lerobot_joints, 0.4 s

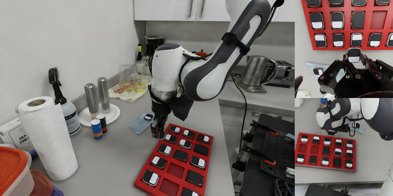R joints 16 28 12 -125 -19 153 30, 495 272 80, 4 -1 -100, -22 97 -2, 41. Camera 248 645 483, 56 -67 -48, -76 -65 2
{"j1.pos": 15.8, "j2.pos": 28.2, "j3.pos": 11.8, "j4.pos": -124.5, "j5.pos": -18.5, "j6.pos": 152.7, "j7.pos": 30.0, "grip.pos": 47}

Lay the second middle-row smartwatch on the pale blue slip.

{"j1.pos": 10.7, "j2.pos": 37.3, "j3.pos": 13.1, "j4.pos": -109.2, "j5.pos": -15.8, "j6.pos": 144.8, "j7.pos": 21.0, "grip.pos": 1}
